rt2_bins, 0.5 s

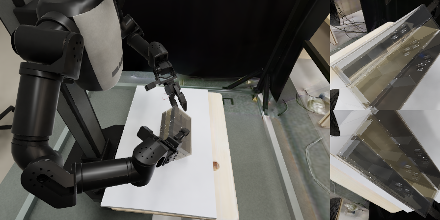R 367 -146 142, 35 63 -69, 43 55 72, 92. L 362 26 146, 45 -62 -64, -35 54 -76, 92. Camera 331 -637 908, -6 66 -75, 100 9 0

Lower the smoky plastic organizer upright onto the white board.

0 125 128 126 129 62 129 0 127 129 125 127 84 130 0
